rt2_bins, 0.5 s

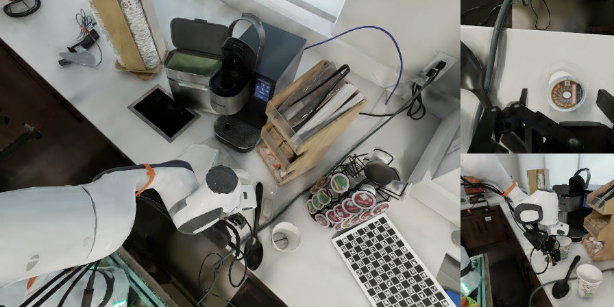R 423 -164 347, 0 -2 -100, -2 100 -2, 84. Camera 298 -288 1166, 35 28 -89, 63 -77 0

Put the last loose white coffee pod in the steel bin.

0 129 128 127 128 128 128 0
